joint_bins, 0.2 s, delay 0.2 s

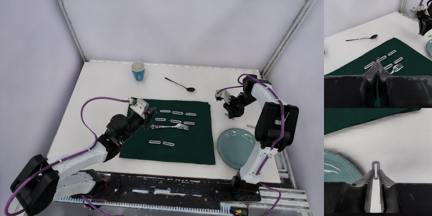R joints -10 111 83 -61 -23 -80, 361 -324 71, 9 40 -91, 95 -30 -4, 12. L joints -40 64 26 38 -1 1, 289 64 220, 77 -64 -2, -64 -77 0, 1. Camera -162 28 930, 55 0 -84, 1 -100 1

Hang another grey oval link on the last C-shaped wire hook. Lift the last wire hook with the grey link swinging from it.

134 109 108 145 115 146 15 128 128 128 128 128 128 0
